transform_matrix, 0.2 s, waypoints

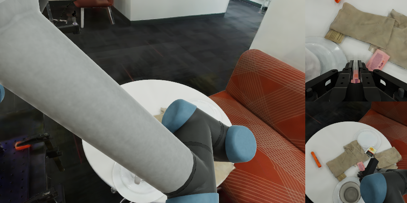R 578 -98 35, -13 59 -80, 98 21 0, 10. Camera 329 -390 577, 36 65 -67, 90 -42 8
matrix: -0.171 0.977 -0.129 0.578 0.778 0.214 0.590 -0.098 0.604 0.001 -0.797 0.035; gripper: 0.010

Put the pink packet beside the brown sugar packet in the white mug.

matrix: -0.171 0.977 -0.126 0.579 0.780 0.213 0.588 -0.100 0.602 0.002 -0.799 0.038
